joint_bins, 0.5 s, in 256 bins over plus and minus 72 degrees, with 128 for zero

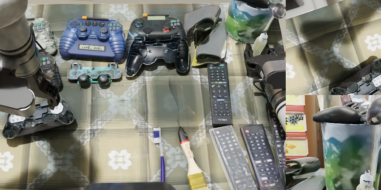R joints 9 107 -92 -70 -122 -10 148, 545 -327 23, 93 7 -36, 7 -100 -1, 37. L joints -75 -71 117 78 90 106 -39, 353 170 156, 1 0 -100, 34 94 0, 44. Camera 12 6 873, 43 -4 -90, -3 -100 3

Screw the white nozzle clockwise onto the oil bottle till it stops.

127 128 128 128 128 128 128 160 128 128 128 128 128 128 128 174
